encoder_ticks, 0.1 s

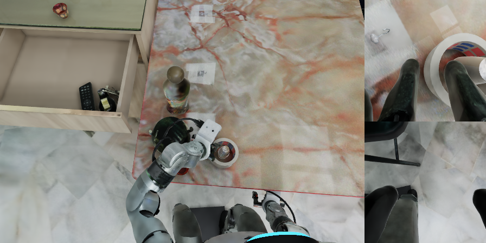R joints -11 -2 -15 75 3 -6 -1, 168 -212 115, 44 -14 -89, -22 -97 5, 78. L joints -50 33 -36 -2 -77 67 22, 324 13 383, 41 -49 -77, -64 -76 14, 24. Camera 102 111 1132, 37 0 -93, -5 -100 -2
1922,2031,1880,2905,2076,1978,2039,78,1482,2421,1641,2023,1167,2810,2294,24

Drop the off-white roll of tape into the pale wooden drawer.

1922,2031,1880,2905,2076,1978,2039,78,1496,2423,1606,2033,1223,2768,2248,23
